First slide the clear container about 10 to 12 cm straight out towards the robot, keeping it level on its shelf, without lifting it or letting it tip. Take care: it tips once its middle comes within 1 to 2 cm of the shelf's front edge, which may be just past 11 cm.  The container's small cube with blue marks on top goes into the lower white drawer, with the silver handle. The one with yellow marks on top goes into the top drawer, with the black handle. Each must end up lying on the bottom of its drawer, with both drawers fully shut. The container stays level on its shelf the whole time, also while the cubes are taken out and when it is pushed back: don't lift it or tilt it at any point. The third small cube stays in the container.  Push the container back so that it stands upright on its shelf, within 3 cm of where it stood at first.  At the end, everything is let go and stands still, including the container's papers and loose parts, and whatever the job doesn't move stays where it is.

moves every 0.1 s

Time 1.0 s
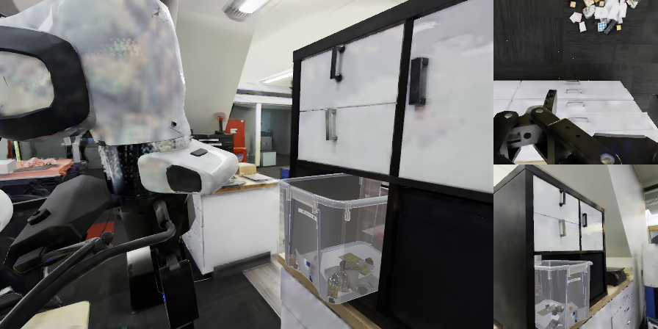C508 R477558317506599513454491588088e357464300

R505494513499494498500
R510488526498489496500
R514484533497486495500
R517480539496484493500
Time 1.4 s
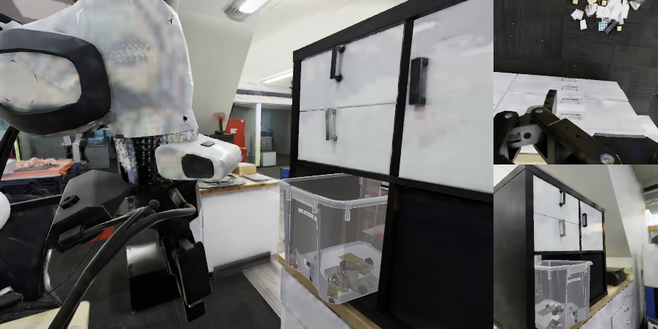C508 R479556324507599512446494584088e358463299

R519477540496482493500
R519478538497483493500
R520478538497483493500
R521478539496482493500
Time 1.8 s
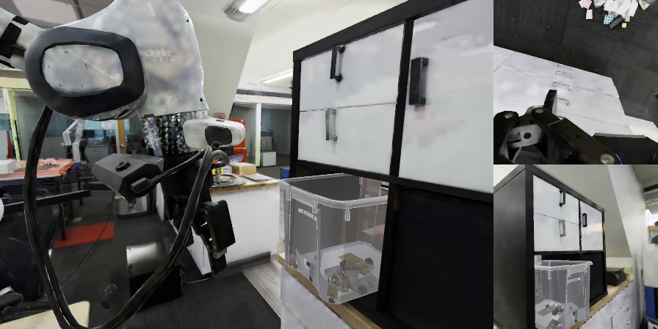C508 R483550335513599510432501574088e361463297

R521479537496483494500
R521479539496483494500
R522479540496482494500
R522480538496483494500
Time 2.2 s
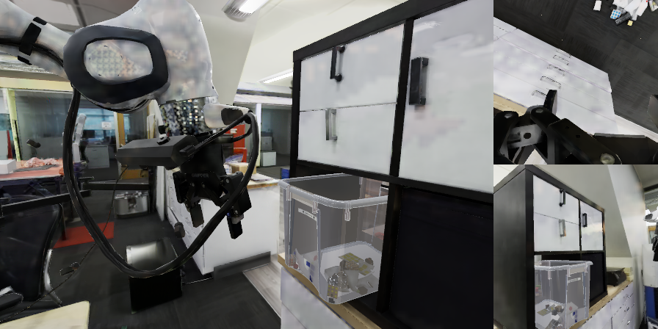C508 R487545347517598509421508561088e365461297

R522480539496482494500
R523479540495482494500
R522480538495483494500
R523479539495483494500
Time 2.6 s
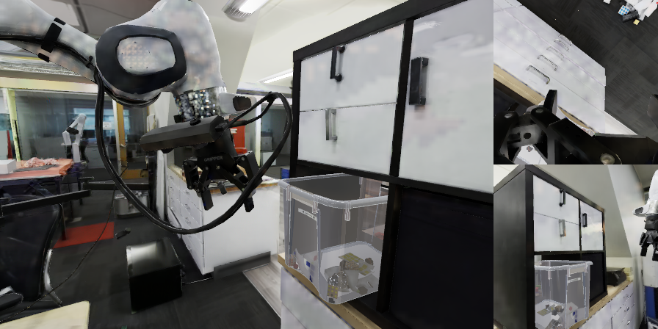C508 R491540358521597509412515546088e371459299

R524479540495482493500
R524480538495483493500
R525481539495482493500
R527481540494481493500
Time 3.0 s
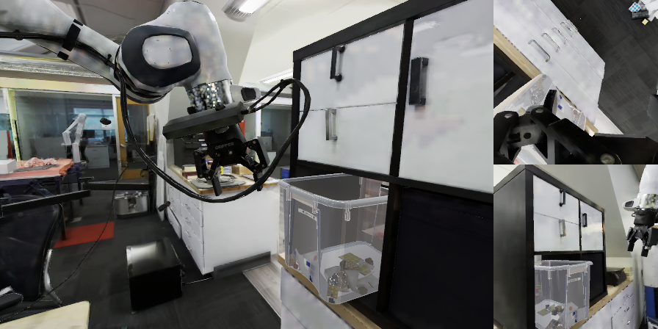C508 R495535368525596510408521532088e376457301

R526482537495483493500
R528483539494482493500
R530483540494482492500
R529484537495483493500
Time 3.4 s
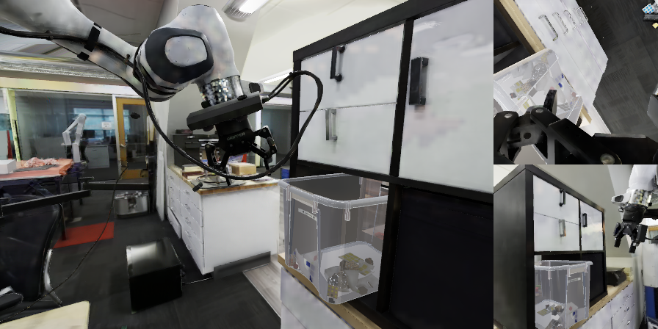C508 R502530381530595511405529512088e384454306

R531486538495482493500
R533487539494482492500
R532488536495483493500
R536490537495483492500
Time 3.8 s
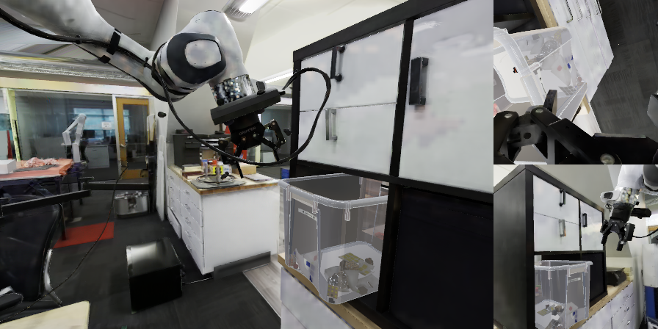C508 R508527391534593513406535494088e391453312

R538492536495483493500
R537493534495484493500
R530495525496488495500
R527495522497489496500
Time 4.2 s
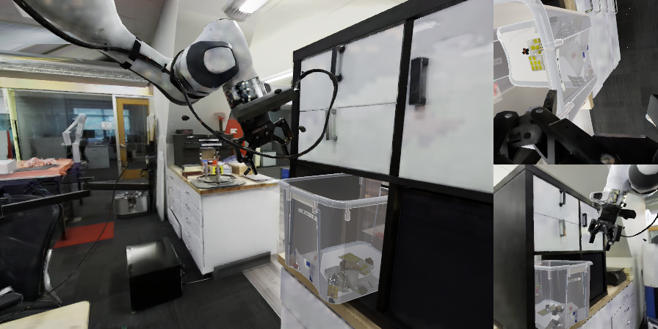C508 R516526400537592514410539479088e397453319

R525495519498490496500
R523494518499491496500
R520495517499492497500
R517496516500494498500
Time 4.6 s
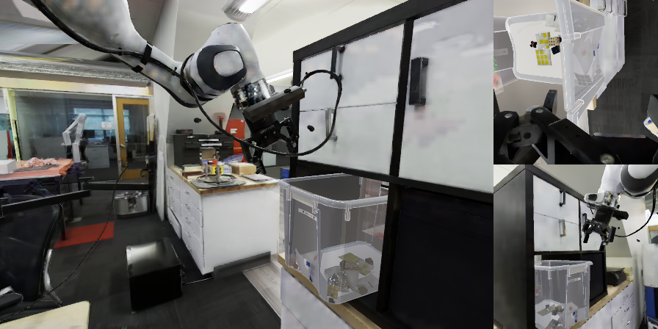C508 R521526404539591514414542471088e401453323

R515496515500494498500
R514496514501495498500
R513496513501495498500
R512496513501495499500
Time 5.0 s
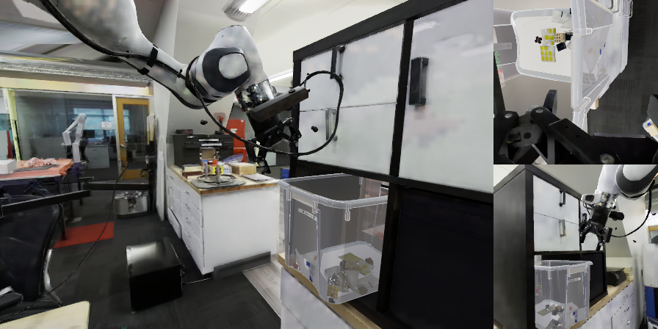C508 R523526406540590515416543467088e403453325

R511496512501496499500
R509496510501497499500
R508496508
R506496506
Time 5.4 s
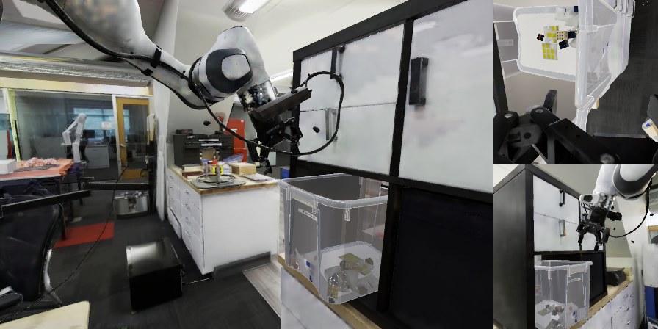C508 R525526408540590515417543465088e404454326

R506496505
R505496505
R505496505
R504497504
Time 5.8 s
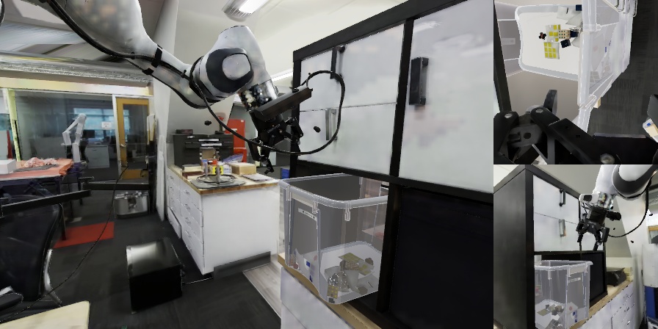C508 R525525408540590516417544465088e404454327

R503498503
R502499502
hold
hold
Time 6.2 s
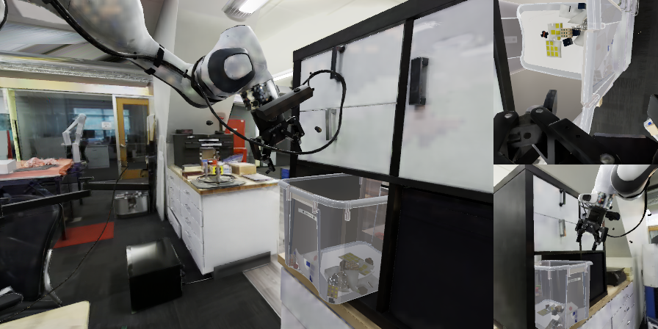C508 R526525409540590517417544465088e405454327

hold
hold
hold
R509511502498500505484
R519521506496500509484
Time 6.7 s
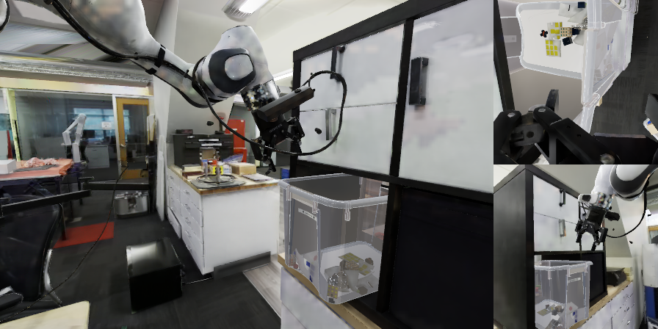C508 R527526409539591517417542465080e406454329

R525526507495499511487
R531532509493499512485
R533535510493499512489
R526527507494500510489
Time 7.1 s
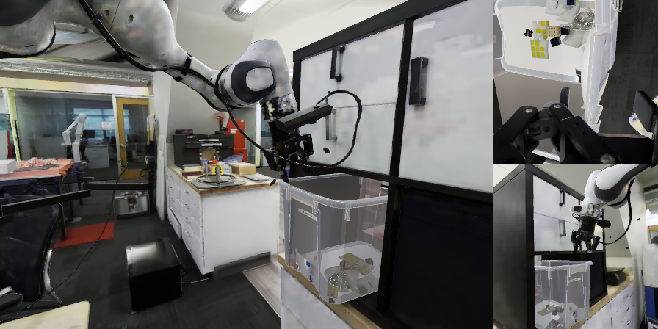C508 R534535412528595514413532462063e415458338

R521526505496500507495
R516526503497501504500
R510522501498501503500
R507518500
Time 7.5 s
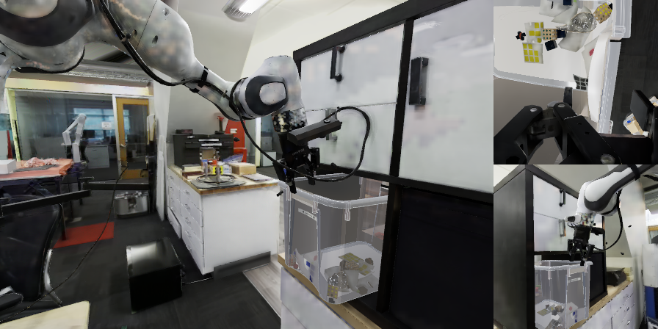C508 R538543414525596511412527461060e421462344

R506514499
R506512499
R505508498
R504504498
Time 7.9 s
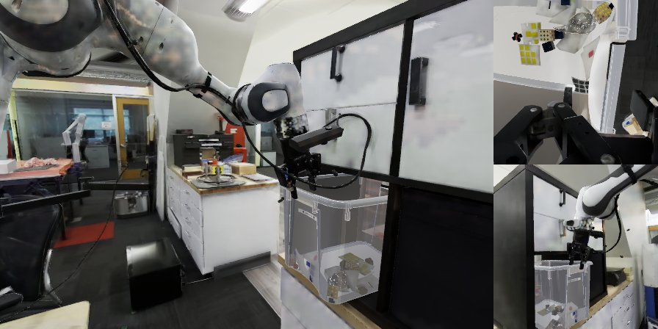C508 R539547414524597510412526461060e423463346

R503502498
R502500498
R502500498
R502500498
R501501499500500500460
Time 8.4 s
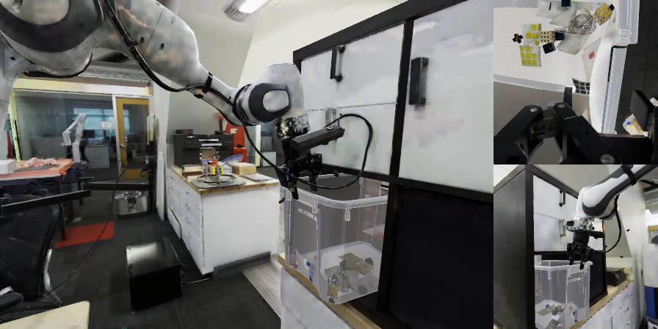C508 R540547413524596510412526461059e423463346

R500501500500500500460
R499501501500500500460
R499500501500500500460
R500500500500500500461
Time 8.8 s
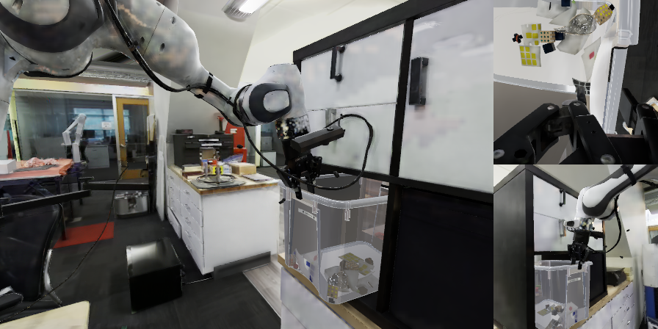C508 R540547413524597511412526461038e423463346

R500500500500500500462
R500500500500500500462
R500500500500500500462
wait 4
R495499499
R491498499
R483498497500502500490
R475498496
R463498493500504500490
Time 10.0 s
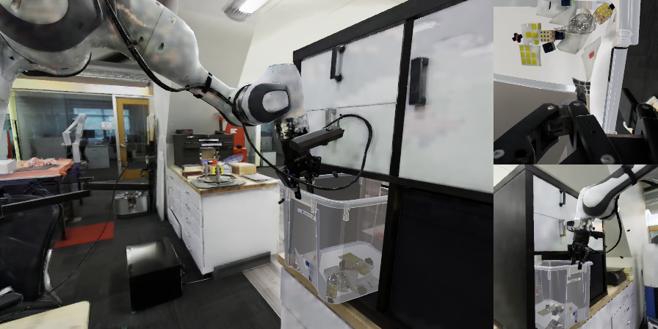C508 R539547414524596511411526462038e422462345

R453498490499505500490
R457498490499504500490
R456498488499504500490
R459498487499503500490
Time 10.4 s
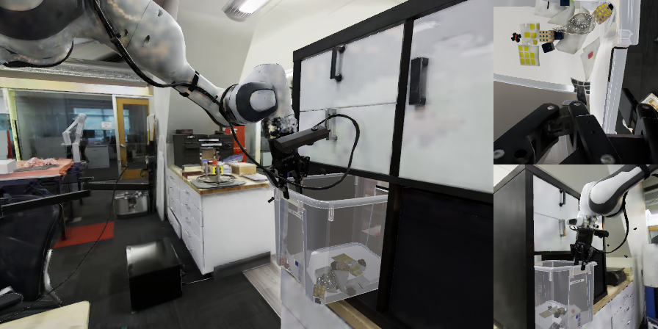C508 R530547413524597510410526465038e418460341

R461498486499504500490
R469498487
R471498488
R474498488
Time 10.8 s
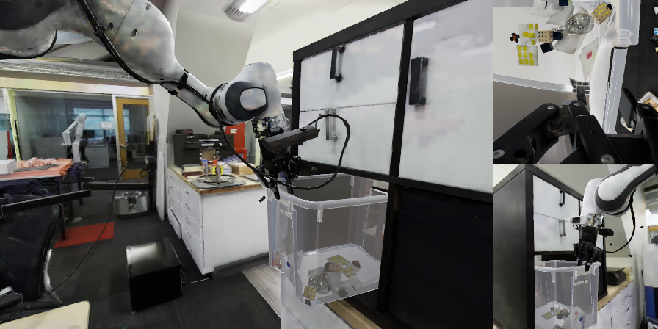C508 R524547412524597509409526467038e414458338

R475498489500503499490
R476498489
R478498490
R479497490
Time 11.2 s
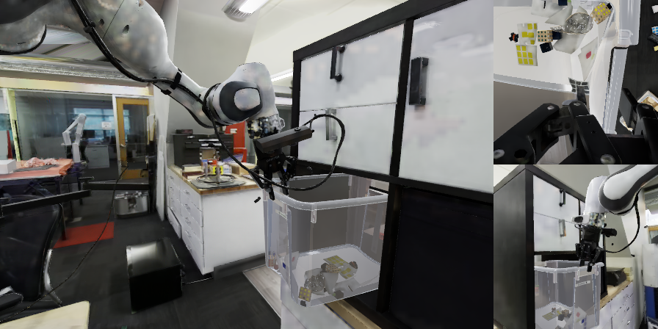C508 R521547411524597509409526468038e412457336

R479497490
R480497491499503500490
R482497491
R485497492
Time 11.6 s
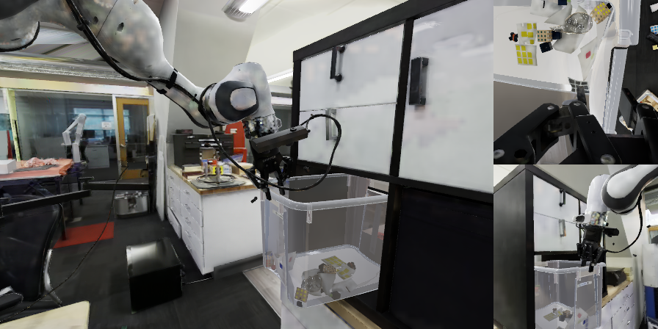C508 R519547411524597509409526469038e411456335

R487497492
R488497492
R488497492
R488497491
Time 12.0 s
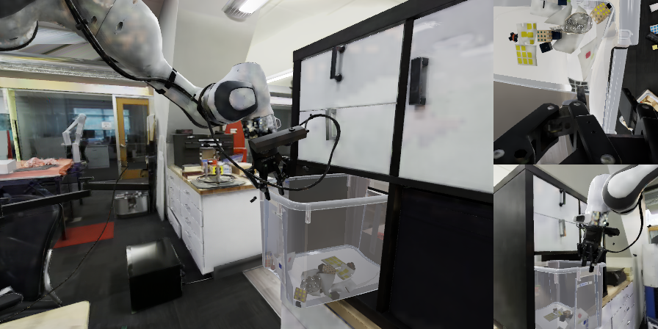C508 R518547411524597509408526469038e410456334

R489497492
R493497493
R497497495
R500497497
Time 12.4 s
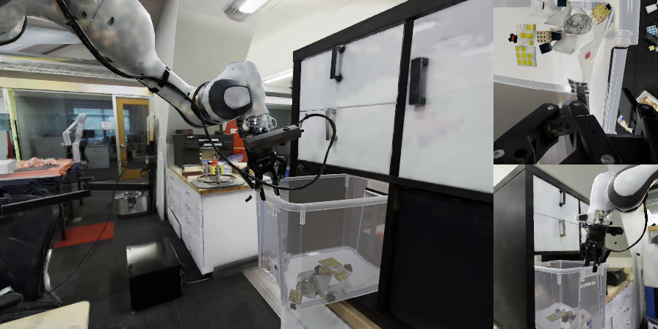C508 R514547409524597508408525470038e408455332

R503497499
R504498501
R504498501
R504498501
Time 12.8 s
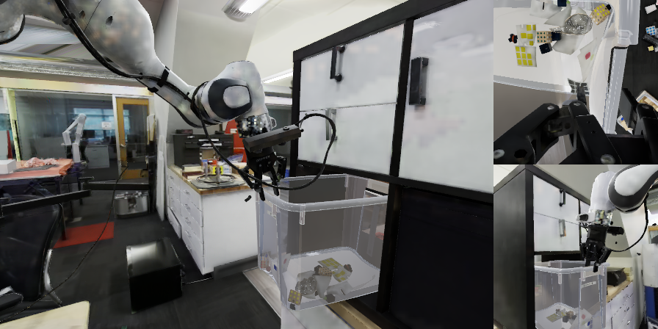C508 R514547409524597508408525470038e408455332

R507498502
R509498503
R512498505
R514498506
R516498508
R517498508
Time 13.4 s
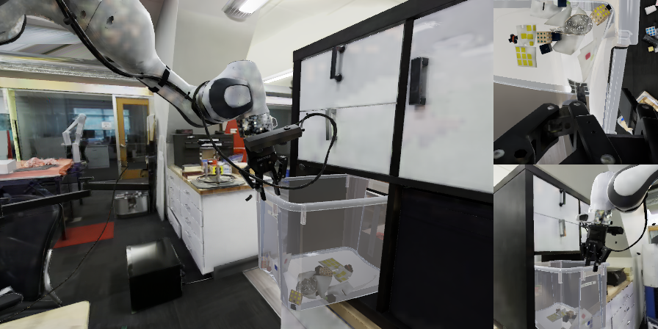C508 R515547408524597507408525470038e408455332

R516499508
R514499507
R512499507
R511499507
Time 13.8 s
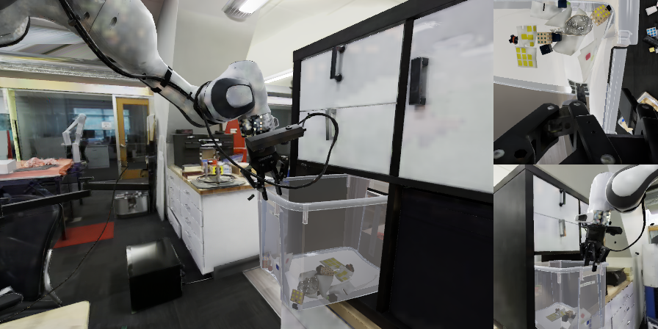C508 R516547409524597507408525470038e409455333

R511499506
R510499506
R507499505
R504499504
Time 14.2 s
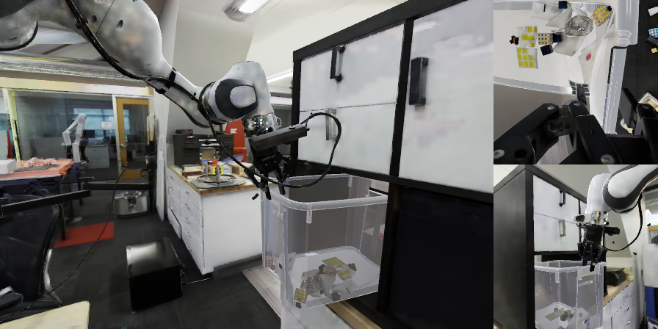C508 R519546410525597507408526470038e410456335

R501499502
hold
hold
R498500500
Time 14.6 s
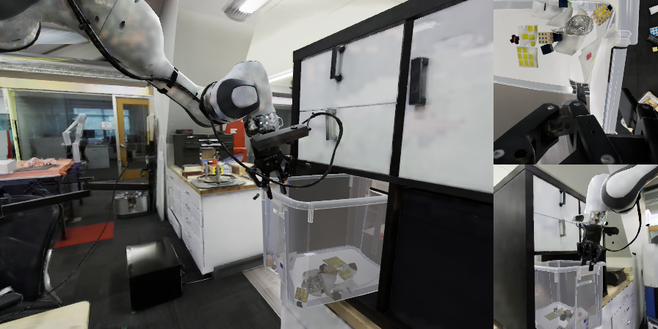C508 R519546410525597507408526470038e411456335

R497500500
R497500500
R497500500501499500520
R497500500501499500520
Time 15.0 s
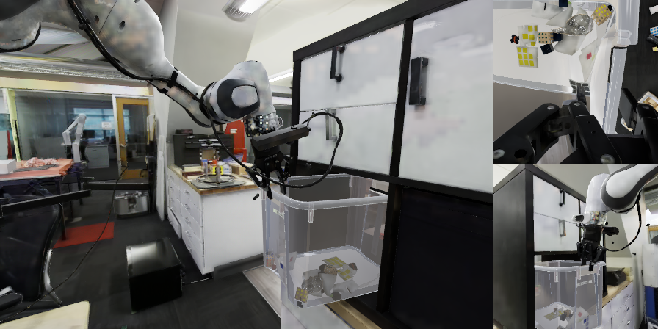C508 R520546410525597508408526470041e411456335

R497500500500499500520
R497502499500500500514
R496506499499500500505
R496509498
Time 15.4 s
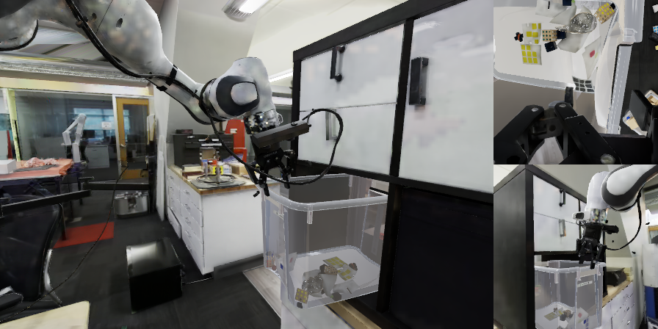C508 R520544411525596509408527470058e410456334

R496509498
R497508497
R499505498
R501502499
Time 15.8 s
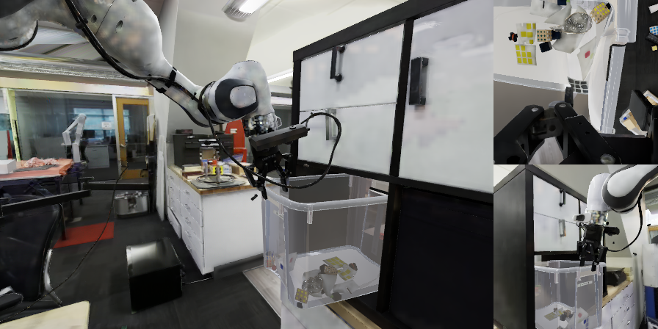C508 R518546411524597508408526469058e410456334

hold
hold
R500493499
R497486498
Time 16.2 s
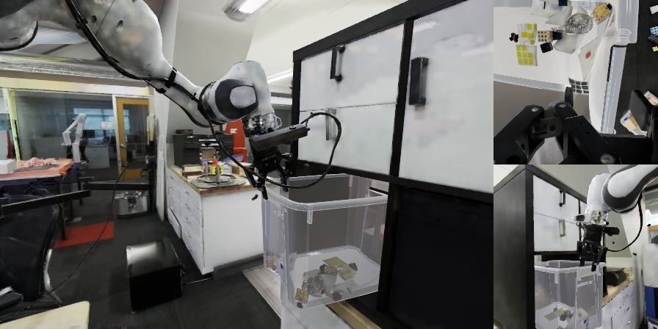C508 R519546410525597508408526469058e410456334

R495480498
R494474497
R493471497500500502500
R493469497501500503500
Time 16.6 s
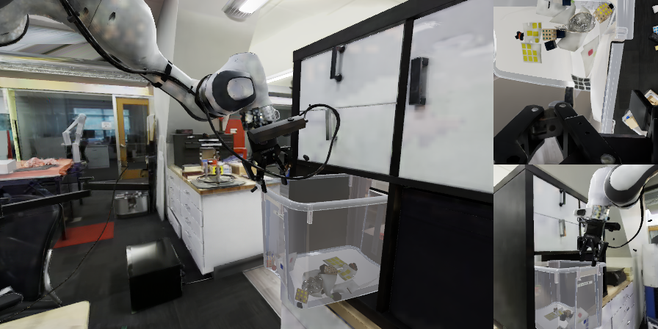C508 R518540410526596509409528470058e408455332

R498470503504500505479
R502473509508499508479
R513483517513496509482
R524492523516494509491
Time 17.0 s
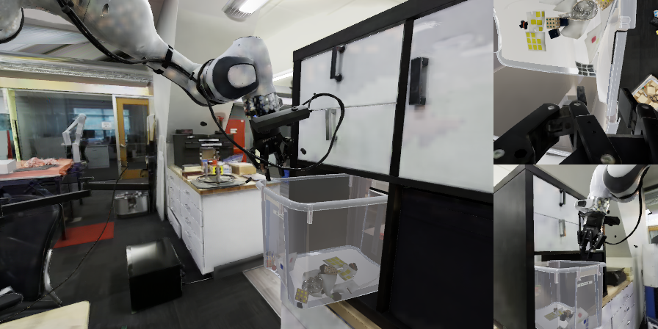C508 R519533413522596518408526472037e408455332

R536505524515493505500
R544514525513493500500
R539515522510494498500
R538518523509494496500
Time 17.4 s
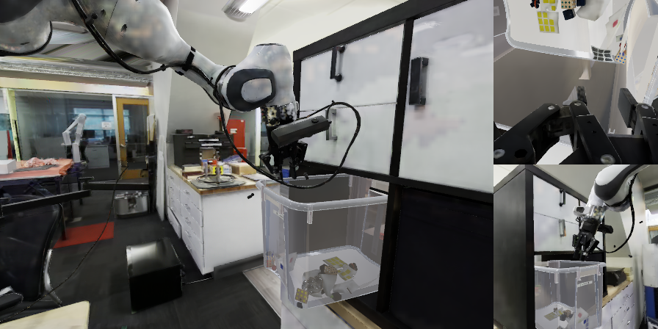C508 R528537417519593531409529471037e414457336

R539519524510493495500
R541519524511492494500
R541523523510493493500
R541527524509493491500
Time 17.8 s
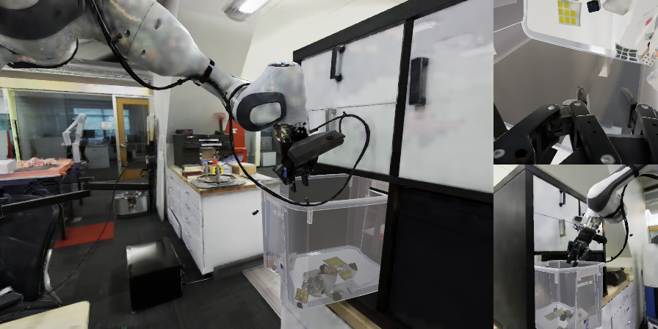C508 R538544421523588541412537470037e421461342

R539528525508494490500
R535530527506497489500
R531531529504500487500
R521535530504501493500
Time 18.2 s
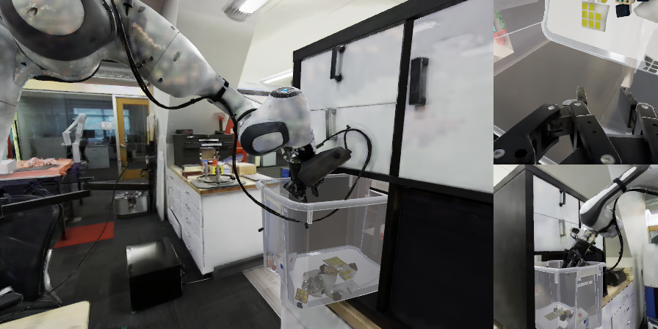C508 R547553426531583545417547470037e427465347

R511539531505502500500
R507527524504501502500
R503523520505499509500
R499520519505497514500
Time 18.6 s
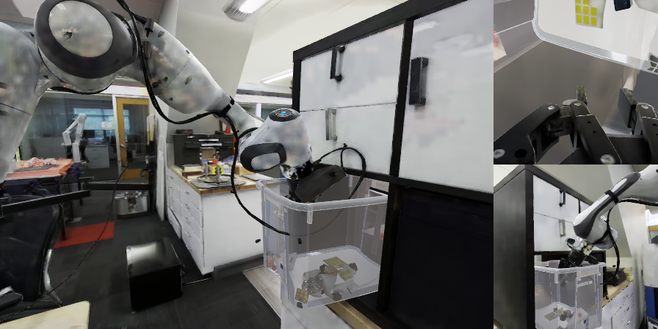C508 R547565432530583547415545474037e432470352

R498515517505496513500
R497513517503492511500
R494513518502489509500
R492512518502487507500
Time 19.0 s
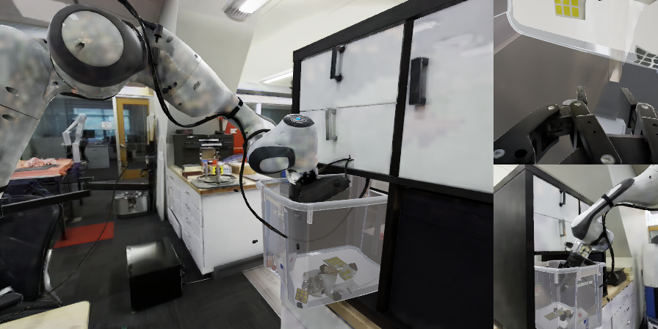C508 R544570434518586549412536469037e435473353

R493511517501488505500
R497507514502491504500
R497505513501490503500
R497504512501489502500
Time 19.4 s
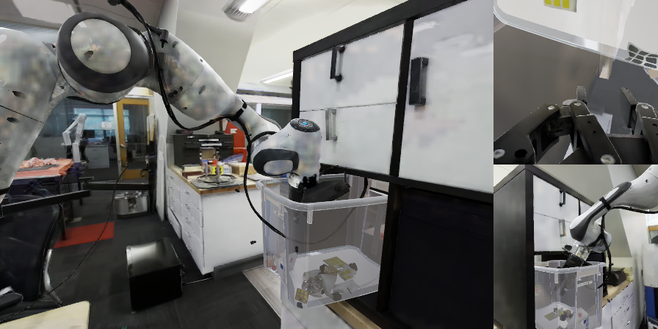C508 R542573435512586549413533463037e437475353

R497505511501488501500
R496506511500487501500
R496507510500487501500
R497505510500489501500
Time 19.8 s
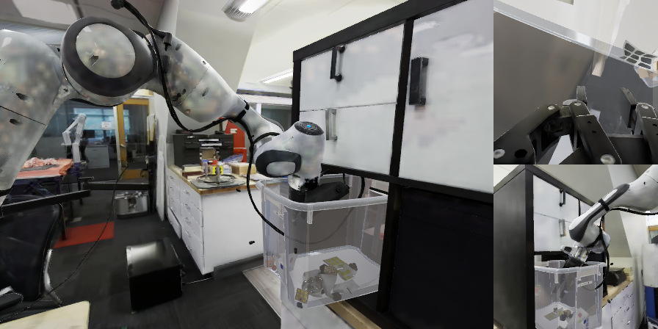C508 R541575436507587550417532455037e439476353

R499503508500492501500
R501500507500494501500
R501499507501495501500
R501499507501495501500
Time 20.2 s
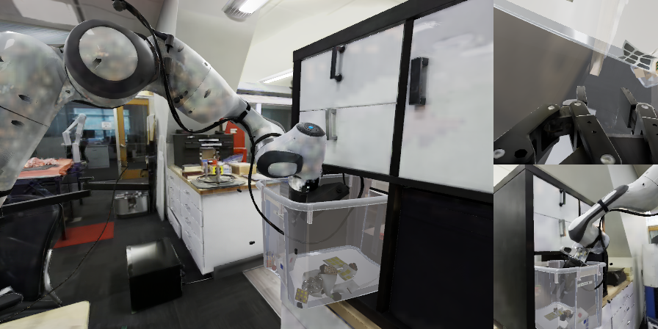C508 R541575437505587550418532452037e440476354

R500499506501496501500
R501500506500497501500
R501500504
R501500503
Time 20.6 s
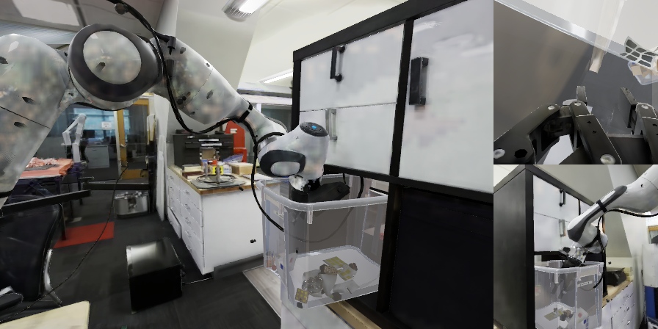C508 R541575438503587550419532450037e440477354

hold
hold
hold
hold
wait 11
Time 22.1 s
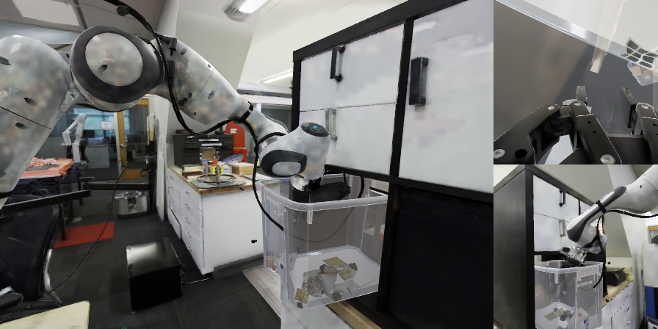C508 R541575438503587550419532450037e441478354

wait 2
R493506501500492500500
R489513502499484499500
R486520502500478501500
R487526503501476503500
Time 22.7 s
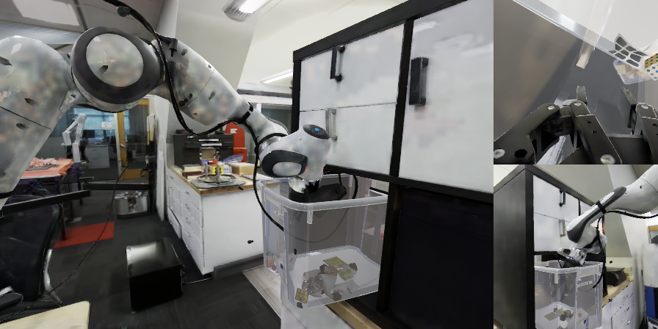C508 R537577438497588548425530441037e441478354

R491527504503479506500
R496526505504483507500
R499523506504487508500
R501520507504490508500
